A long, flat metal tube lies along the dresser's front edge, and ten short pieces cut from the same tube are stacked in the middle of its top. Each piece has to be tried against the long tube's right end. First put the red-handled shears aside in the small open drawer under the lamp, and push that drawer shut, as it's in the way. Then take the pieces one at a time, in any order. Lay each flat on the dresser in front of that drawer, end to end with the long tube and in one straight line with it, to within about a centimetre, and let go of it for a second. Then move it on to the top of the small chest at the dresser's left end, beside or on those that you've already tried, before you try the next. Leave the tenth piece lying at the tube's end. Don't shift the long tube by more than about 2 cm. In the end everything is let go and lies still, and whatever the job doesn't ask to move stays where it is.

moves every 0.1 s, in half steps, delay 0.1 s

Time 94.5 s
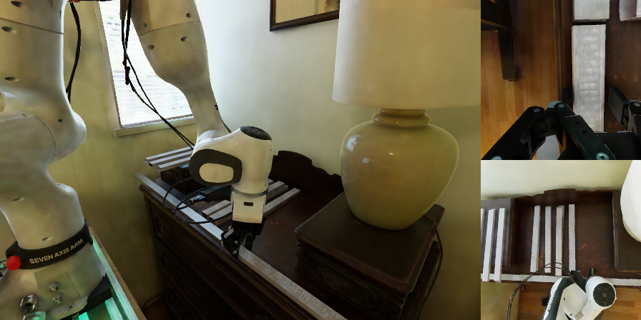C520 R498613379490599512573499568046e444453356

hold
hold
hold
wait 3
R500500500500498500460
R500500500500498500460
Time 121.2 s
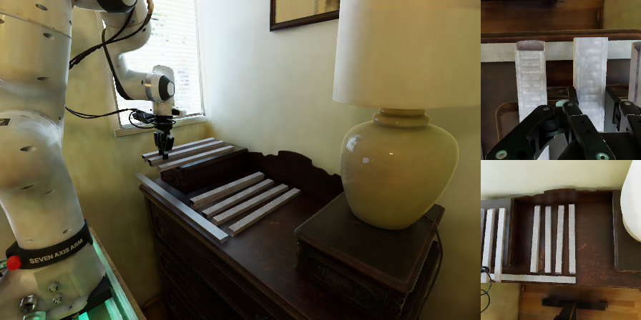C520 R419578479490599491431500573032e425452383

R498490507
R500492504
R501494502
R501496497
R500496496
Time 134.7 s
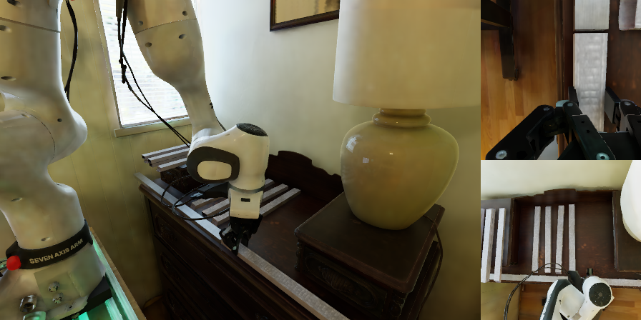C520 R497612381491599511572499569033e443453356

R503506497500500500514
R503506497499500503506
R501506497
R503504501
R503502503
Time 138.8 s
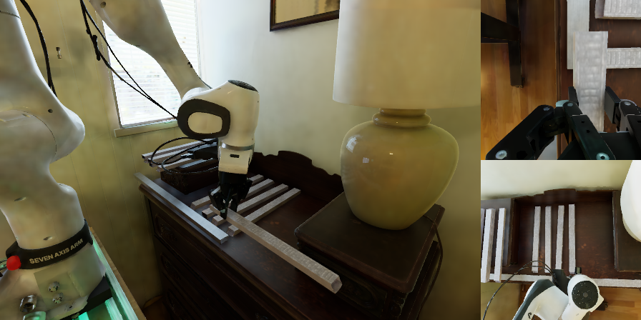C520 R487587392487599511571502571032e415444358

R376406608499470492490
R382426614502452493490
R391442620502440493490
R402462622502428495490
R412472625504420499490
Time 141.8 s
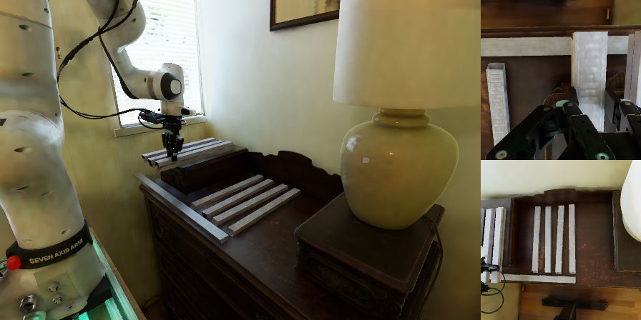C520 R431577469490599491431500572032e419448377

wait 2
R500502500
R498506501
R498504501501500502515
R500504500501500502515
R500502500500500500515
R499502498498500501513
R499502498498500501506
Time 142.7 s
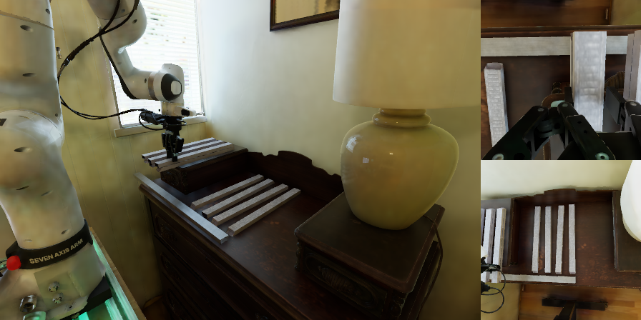C520 R431578470490599491431499572044e420448377

hold
hold
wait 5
R509470490
R516442486
R557450451
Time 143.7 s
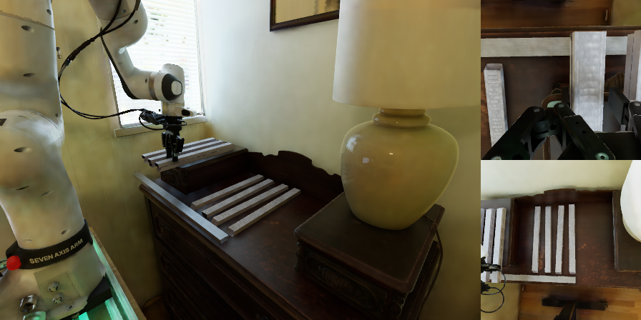C520 R431577470489599490431499572046e420448377

R591466419
R619502390500500500512
R633532369500500500512
R633552365500500500510
R629560371
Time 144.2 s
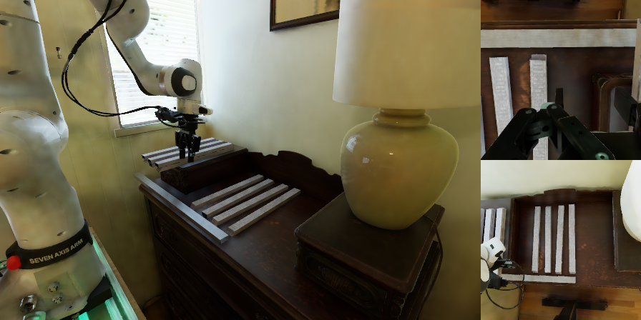C520 R451575456488599488430500572058e418446371

R629562375502498499500
R630562379
R630566385
R632570389
R626576398
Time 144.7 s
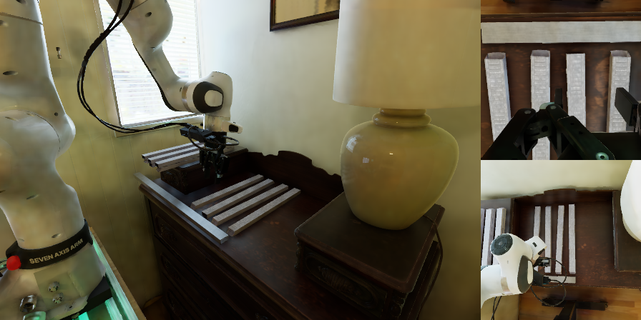C520 R477586431487598487430500572059e426447368

R620580404503496501500
R602580424
R587580442
R559572469
R538564488
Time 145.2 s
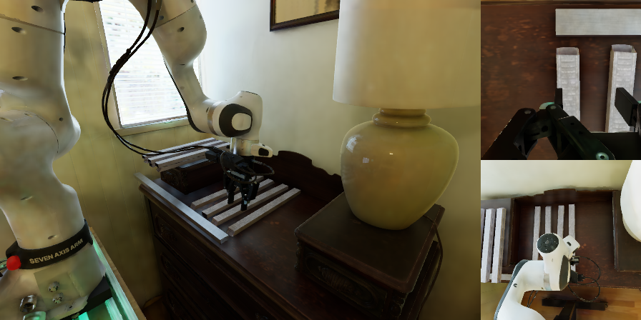C520 R497600412486598487430500571059e441453365

R520542501
R511522507
R507508508
R507500506
R506500504
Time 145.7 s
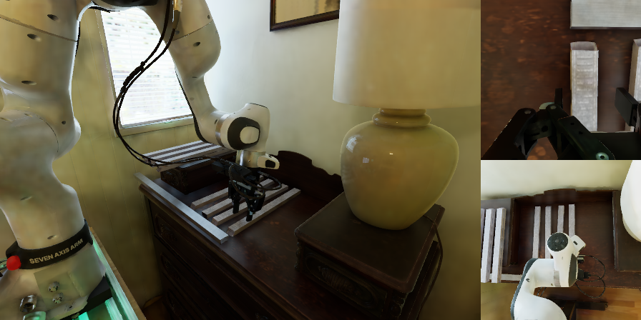C520 R500606411485598488429498571059e448457366

R503500503
hold
hold
hold
R497500497
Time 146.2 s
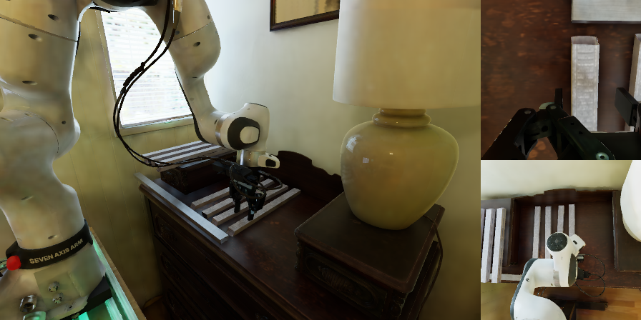C520 R501606412487598488429499570059e448457366

R497500497
R497500497
R497500497
hold
hold
hold
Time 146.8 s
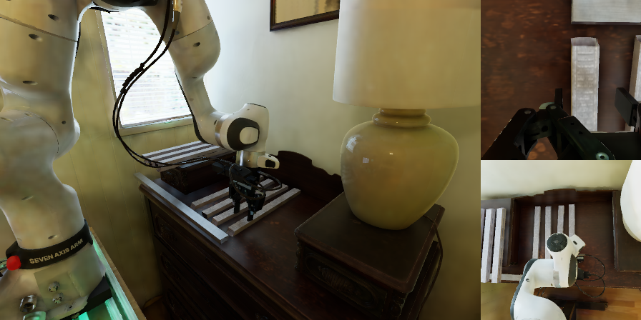C520 R501606412487598488429499570059e448457366

hold
R500514500
R499532498
R500544500
R499552503
R500542506
R501530508
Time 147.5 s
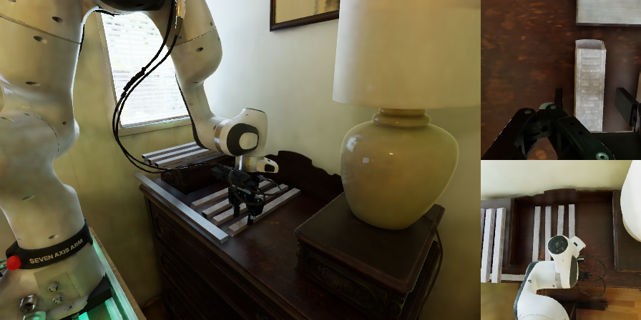C520 R501611411488599488428500570059e449458367

R503518509
R505510509
R507508508500502500460
R507508508500502500460
R505508507500502500460
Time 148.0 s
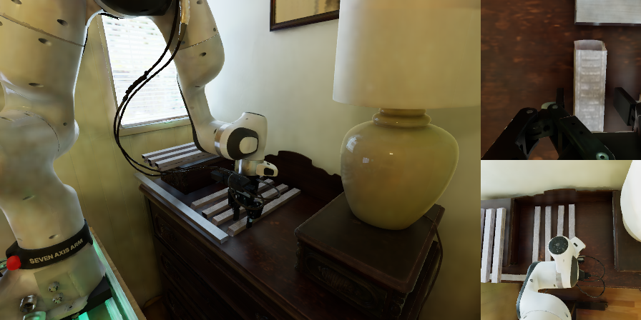C520 R500613411488599488429499570051e451460367

R503506503500502500460
R501504502500500500463
R500502500500500500469
R500502500500500500469
R499502498500500500469
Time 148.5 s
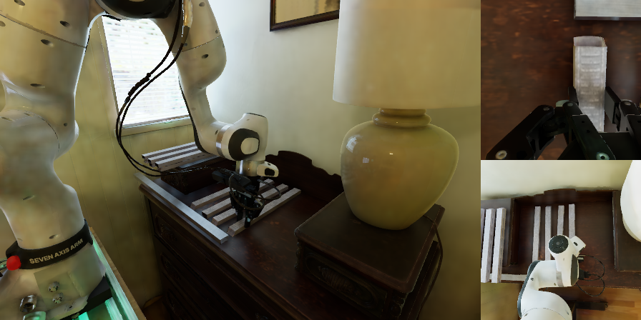C520 R501613412488599488429500570032e451460367

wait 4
R497470497
R493440494
R472396500500514500490
R446356503501528502490
R407370513498552501490
R377400518497570499490
R356438521496582500490
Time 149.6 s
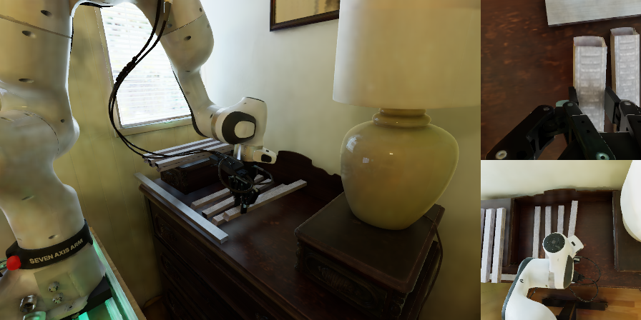C520 R497601416486599492443498582032e442454366

R348464522496586500490
R354476527497590499490
R364478529499592496490
R377478525498592494490
R387476518497592493490
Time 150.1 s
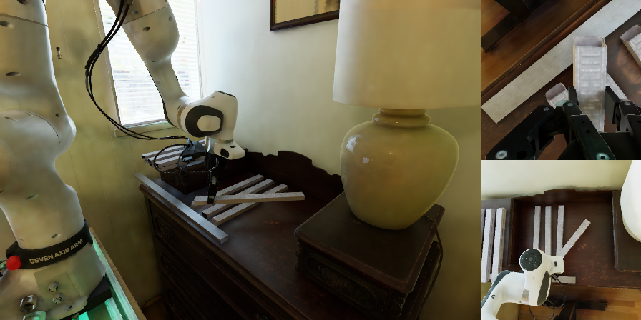C520 R471598425481598500495499600032e427448367

R407476509497592493490
R421476500497592493490
R463478469498592494490
R496482444498592494490
R552486399498572494490
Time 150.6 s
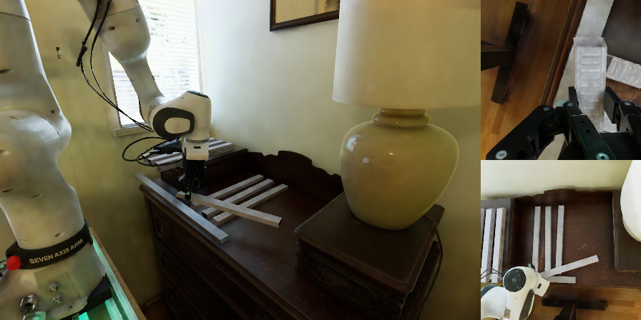C520 R455597429484598509551501586032e417445367

R592490368498552494490
R620494346499530496490
R632496340501516497490
R633498342
R627500348500496500490
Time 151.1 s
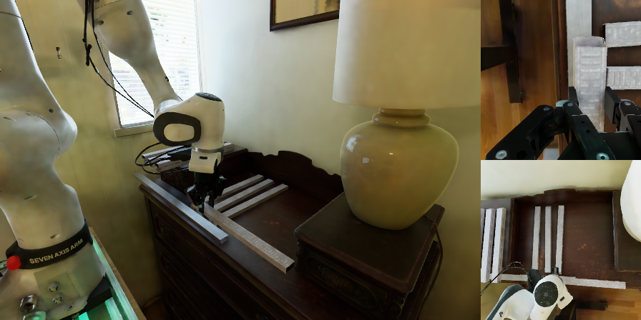C520 R474597405490599511574500567032e417444362

R622510363501492502490
R618516375502492506490
R594544408502492506490
R571568437503492507490
R539574473503492507490
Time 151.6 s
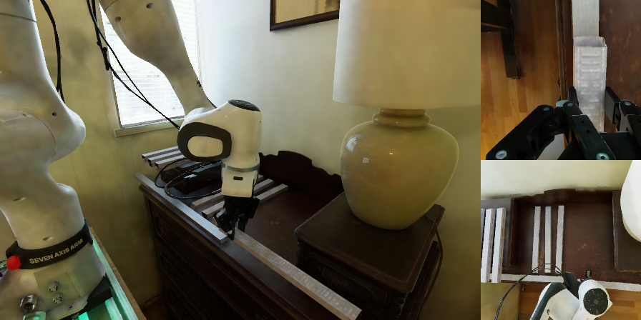C520 R496601379492599510574499567032e430447357

R523570498504492505490
R513546506505492502490
R508520505504494500490
R509500501502494499490
R506488500501494497490
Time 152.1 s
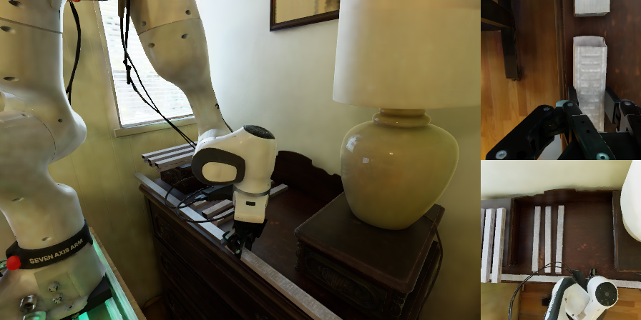C520 R499612378489599511574501568032e444453355

R506486498501494497490
R504486499
R501486497
R499488498
R497488497
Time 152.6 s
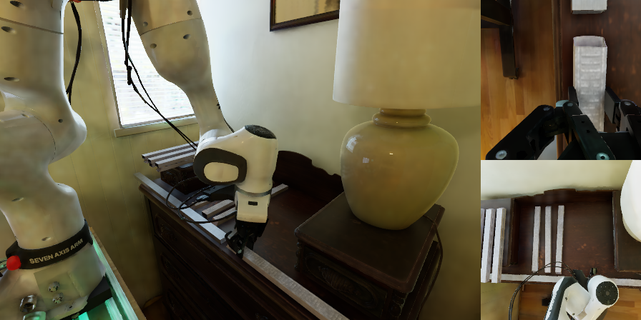C520 R500612378490599511572500569032e445453355

R495490498
R491494499
R490496502
R488498502
R493500503
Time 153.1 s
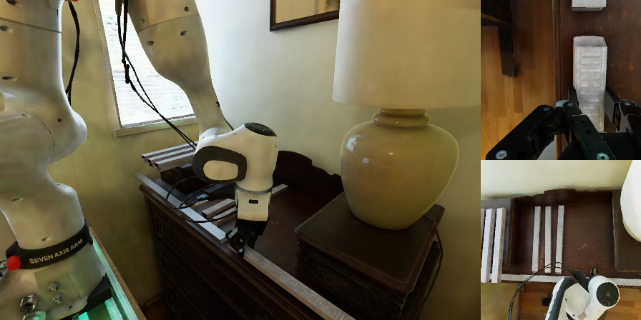C520 R501611377490599511572499570032e443453355

R496500501
hold
hold
hold
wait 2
R493504509
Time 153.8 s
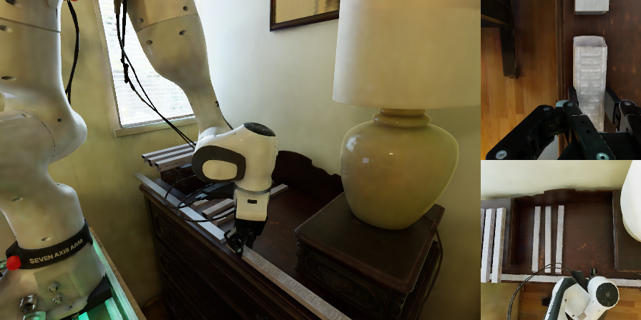C520 R500611377489599511572500570032e443453355

R487510518
R482512521499500498490
R483516523
R489514517
R498512511498504494490
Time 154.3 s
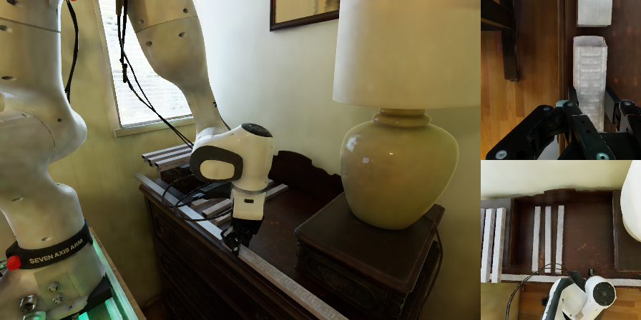C520 R497611380488599511571500571032e443453355

R503510507498506494490
R505508507498506494490
R507508506499504496490
R507508506499504496490
R504508505499504496515
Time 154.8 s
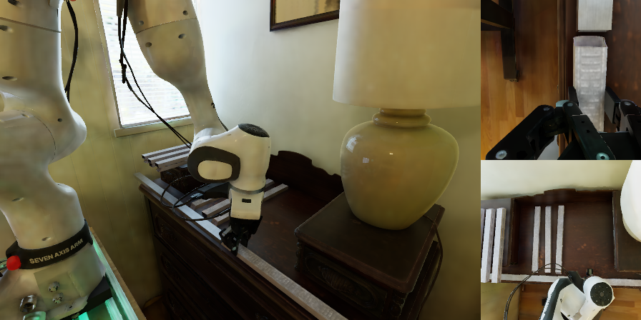C520 R497612381489599511571500570032e443453356

R503508503497502499515
R502508499497502499515
R501506497498500501513
R500506496500500500506
R500504496
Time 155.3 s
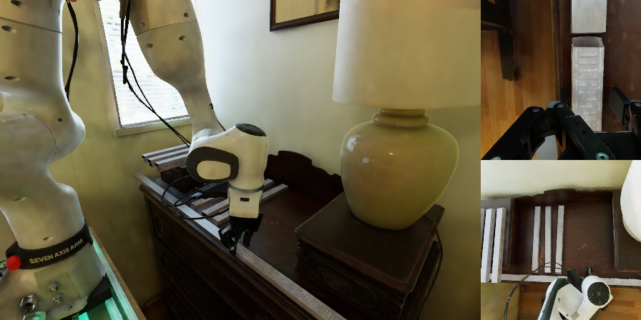C520 R497612382491599511573499569047e443453357

R501504497
hold
hold
hold
hold
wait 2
